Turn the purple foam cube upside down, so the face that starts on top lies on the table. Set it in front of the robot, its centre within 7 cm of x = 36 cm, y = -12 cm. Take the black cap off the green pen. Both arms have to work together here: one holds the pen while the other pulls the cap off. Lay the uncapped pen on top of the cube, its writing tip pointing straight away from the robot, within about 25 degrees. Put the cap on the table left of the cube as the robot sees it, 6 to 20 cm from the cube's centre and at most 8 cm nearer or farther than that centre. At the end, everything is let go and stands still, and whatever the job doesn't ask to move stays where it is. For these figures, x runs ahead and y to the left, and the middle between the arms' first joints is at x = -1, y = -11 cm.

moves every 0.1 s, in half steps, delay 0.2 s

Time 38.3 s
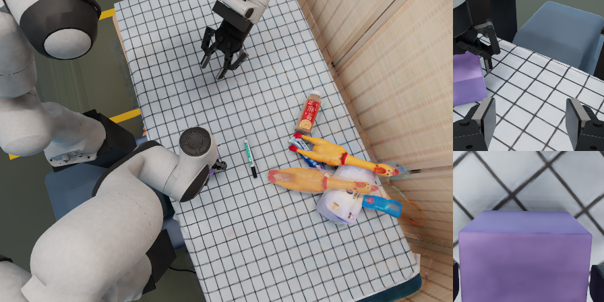C580 R486724279500600499407501538085e444576213 L492676339450557435421500561047e428595332

R515414506502490501500
R530410510504482501500
R557436514503468503494
R579464519502460505494
R568492519501468507494
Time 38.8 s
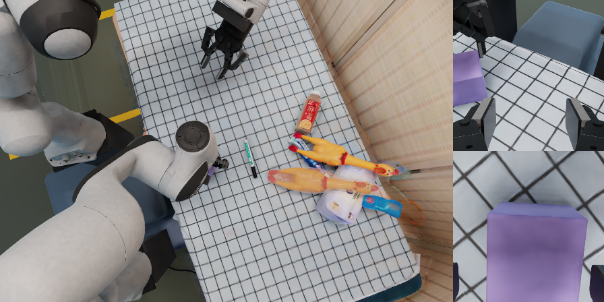C580 R489711279503600498405503531085e439573208 L492676339450557435421500561047e428595332

R577508522501466509492
R586520528501460509492
R572526529501466509492
R584528532501462509491
R584528532499460508492
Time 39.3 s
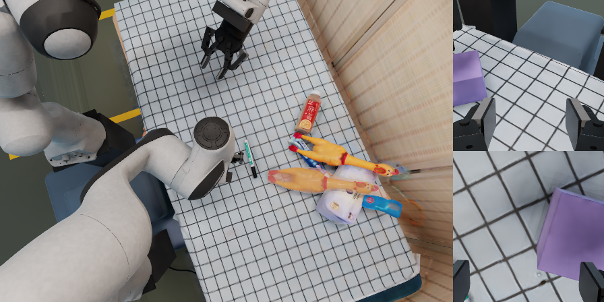C580 R502706280503600499400503509071e441573208 L492676339450557435421500561047e428595332

R579526530500464506492
R578524527500468506492
R570524524500470506492
R563524521498472506492
R557524519499476504500
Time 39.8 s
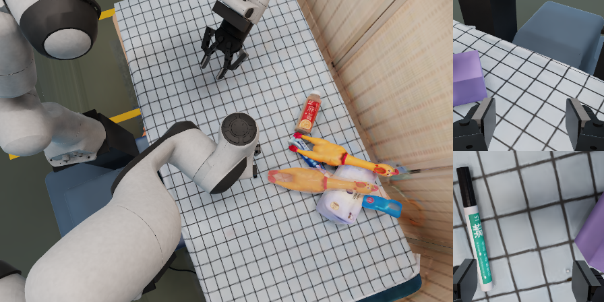C580 R513707283502600499401502489055e448576211 L492676339450557435421500561047e428595332

R551524518500480504500
R543522517500482504500
R540522514500484504492
R538522513499484504492
R538522513499486504493
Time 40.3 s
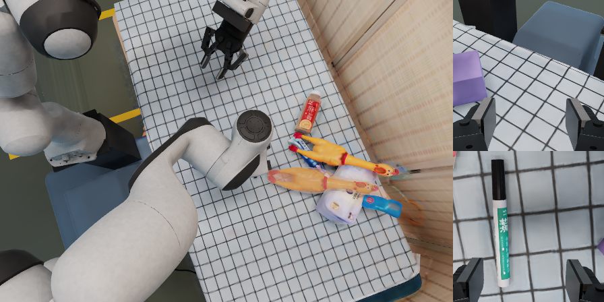C580 R518707284502600499402501479054e452578212 L492676339450557435421500561047e428595332

R540522514500486504500
R533522513500488504500
R530522512500490504500
R524522510500494504500
R522522511500494504500
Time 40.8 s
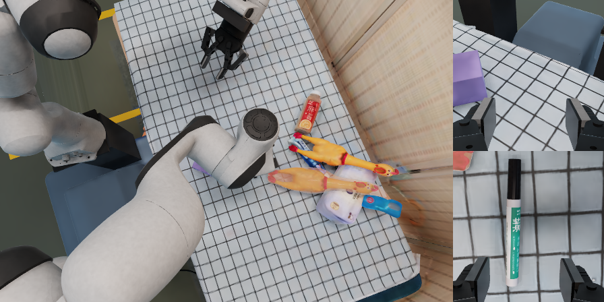C580 R522707285502600499404501474047e454579213 L492676339450557435421500561047e428595332

R520522510500494504500
R520522510500494504500
R518520509
R512516507
R506510507
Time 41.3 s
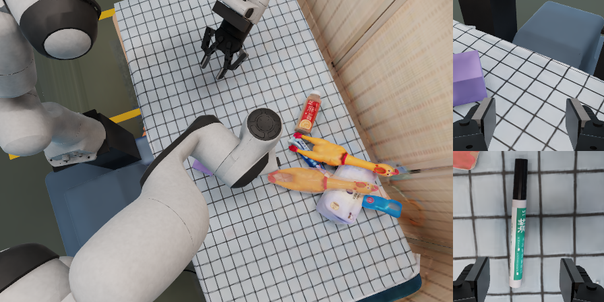C580 R524709285501600499404501472047e456580214 L492676339450557435421500561047e428595332

R499502504
R495494502
R494492500
R495492496
R496492494
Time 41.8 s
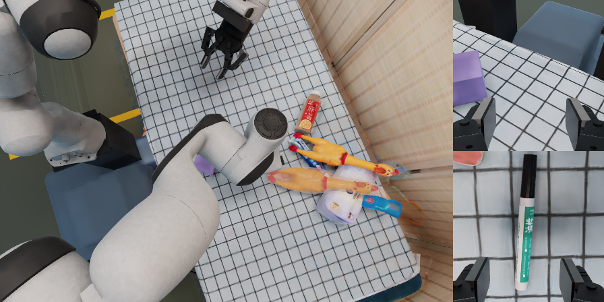C580 R525711287499600499404499471047e458582215 L492676339450557435421500561047e428595332

R499492493
R499492493
R497492492
R496494494
R496496494
R496498494
R495502496
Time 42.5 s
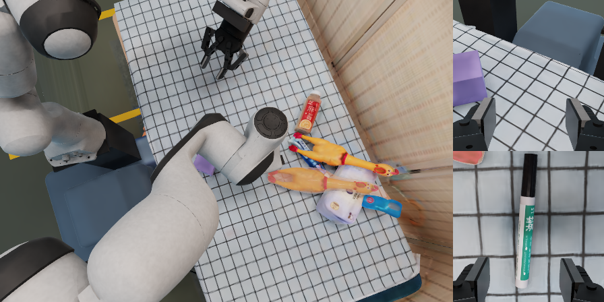C580 R525710287500600499404499471047e458582215 L492676339450557435421500561047e428595332

R495502496
R497502497
hold
hold
hold
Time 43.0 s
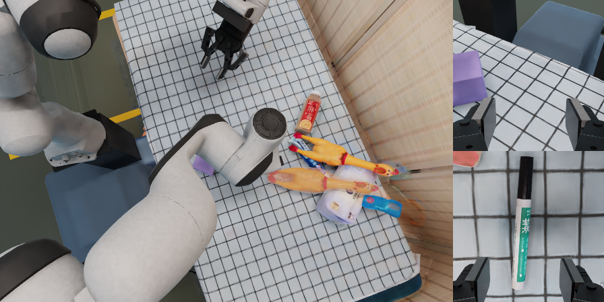C580 R524710286499600499404499471047e458581215 L492676339450557435421500561047e428595332

hold
hold
hold
R500502504
R500502504
R500502504
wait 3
R499520508500502500500
R497538512500504500500
R498566516500506500500
R499586519497506501500
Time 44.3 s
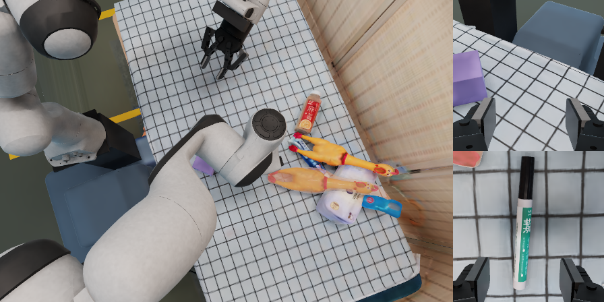C580 R524710286500600499404500471047e458582215 L492676339450557435421500561047e428595332

R503586519
R507582516
R512572513
R516558513
R518544514
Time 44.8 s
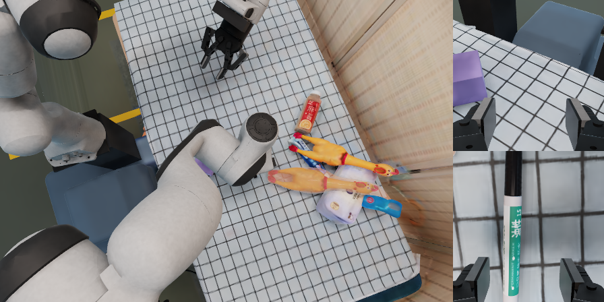C580 R521722287499600499403499474047e462586219 L492676339450557435421500561047e428595332

R520538515
R520534515
R517534516
R517536516
R516532515
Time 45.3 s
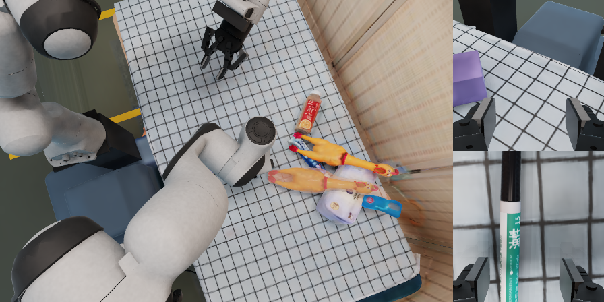C580 R522727287499600499403499474047e464588221 L492676339450557435421500561047e428595332

R516532513498500499486
R516534513498500499486
R518528514499500497487
R518524514
R514522514
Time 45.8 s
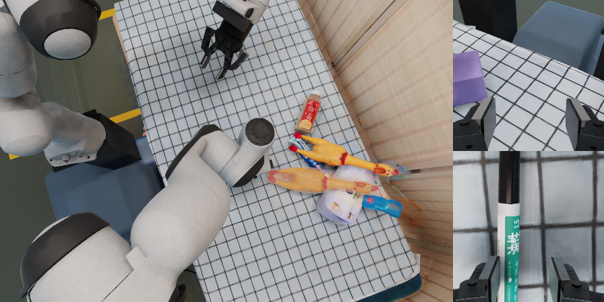C580 R522730287500600499403499474033e466590222 L492676339450557435421500561047e428595332

R512522513
R512520513
R513520512
R510516508
R507508505
